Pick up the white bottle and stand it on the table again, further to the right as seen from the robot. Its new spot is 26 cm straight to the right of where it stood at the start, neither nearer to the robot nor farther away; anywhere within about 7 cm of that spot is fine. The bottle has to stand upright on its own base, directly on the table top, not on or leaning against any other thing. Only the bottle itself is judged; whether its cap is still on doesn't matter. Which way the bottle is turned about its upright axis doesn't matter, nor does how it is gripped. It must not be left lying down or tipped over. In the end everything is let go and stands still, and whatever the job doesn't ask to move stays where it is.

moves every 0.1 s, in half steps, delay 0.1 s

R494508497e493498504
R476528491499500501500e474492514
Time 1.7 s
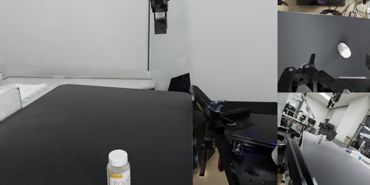C521 R509521369508600497488498401088e620433359

R451560479497498503500e444484524
R427600464493498504500e409476536
R414638452493500504500e374474538
R412666442e347478532
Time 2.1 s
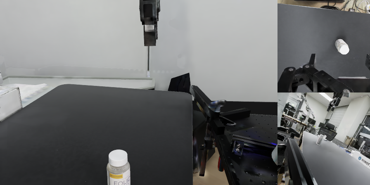C521 R502529366505600495491496401088e613431362

R419682440499502501500e331486517
R430686443503504503500e327498500
R446678452504504504500e337508484
R461658463507504504500e359516472
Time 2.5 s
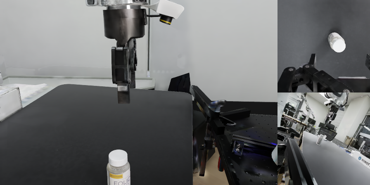C521 R491554357503600494491495401088e592429364

R474626475509504505500e387520468
R483586486506504505500e424516476
R490544493504504504500e461510486
R496516496
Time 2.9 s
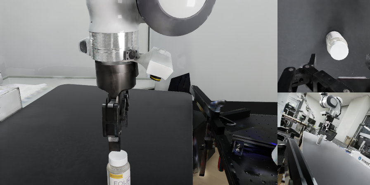C521 R487574353501600498491498400088e575431361

R496498496
R496494496
R498494496
R498494496
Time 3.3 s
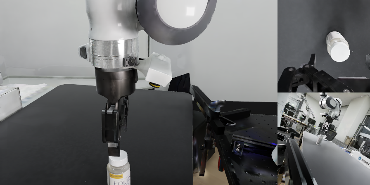C521 R487576353501600499491499400088e573432360

R498494496
R500494497
R501494499
R501496501
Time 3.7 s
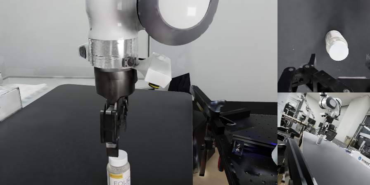C521 R486575352500600499490499401088e573432360

R503498503
R504500501
R504500501
R506500503
R504500501
R504500501
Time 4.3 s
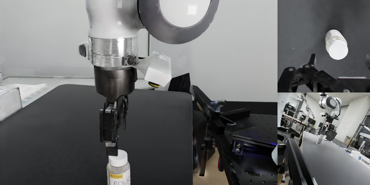C521 R486575352500600499490499401088e573432360

hold
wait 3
R499526501
R497552500
R494580500
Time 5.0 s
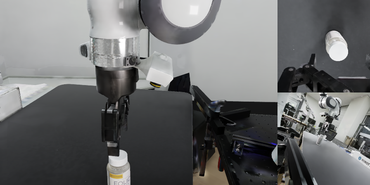C521 R487575352500600499490499401088e573432360

R493602499
R490606496
R489594495
R487580493
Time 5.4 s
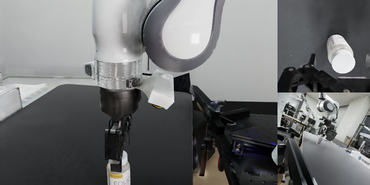C521 R488586353499600500489500401088e565434358

R484554496
R481534496
R480520498
R480512498
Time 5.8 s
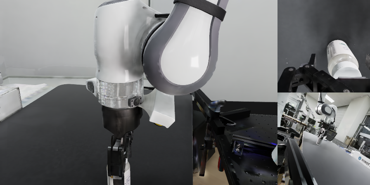C521 R488593352500600500489500401088e559437356

R480512498
R484512499
R490512499499498499460
R496510499499498499460
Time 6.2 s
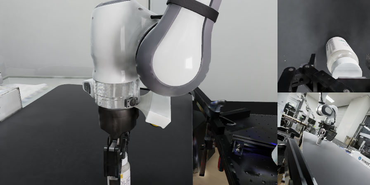C521 R486594352500600499490499401088e557438355

R499504499500500500460
R500500500500500500460
R501496499500500500460
R501496499500500500460
